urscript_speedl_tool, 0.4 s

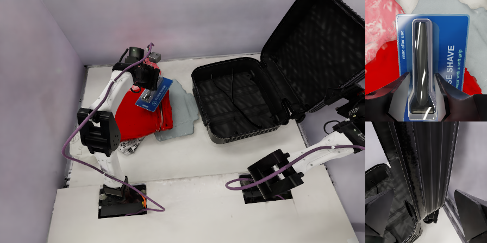R 548 568 388, 28 14 95, 90 30 -31, 95. L -160 734 571, 30 80 52, 90 -4 -44, 38. Camera 884, -2 89 46, 100 2 0

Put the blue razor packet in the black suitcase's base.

speedl(in_tool([0.000, 0.000, 0.000, 0.00, 0.00, 0.00]), a=5) # right
rq_move(0) # right
speedl(in_tool([0.039, 0.303, 0.059, -0.36, 0.06, 0.38]), a=5) # left
rq_move(255) # left
